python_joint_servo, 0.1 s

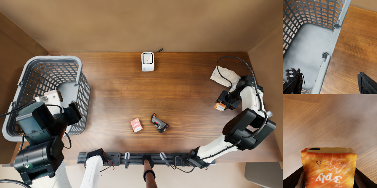R joints -34 114 88 -61 1 2, 318 -467 79, 2 -4 -100, -60 -80 2, 54. L joints 19 55 85 -75 -1 0, 210 327 365, 68 25 -69, 34 -94 0, 72. Camera 68 27 885, 36 1 -93, 0 -100 0
right.servo_j([-0.587, 1.996, 1.534, -1.072, 0.022, 0.043])
right.gripper.move(0.054)
left.servo_j([0.326, 0.954, 1.491, -1.303, -0.019, -0.005])
left.gripper.move(0.072)

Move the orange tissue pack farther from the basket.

right.servo_j([-0.706, 2.180, 1.796, -1.110, 0.011, 0.015])
right.gripper.move(0.049)
